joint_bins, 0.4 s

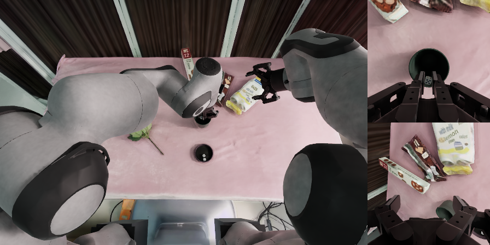R joints 17 6 -34 -131 60 129 -44, 556 -307 202, 35 54 -77, -76 -31 -57, 85. L joints -18 24 -19 -116 13 140 -63, 483 -115 104, 3 0 -100, -48 -88 -1, 12. Camera 119 -53 857, 40 2 -91, -2 -100 -3

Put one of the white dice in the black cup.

128 128 128 128 128 128 128 255 127 125 129 123 132 135 127 1
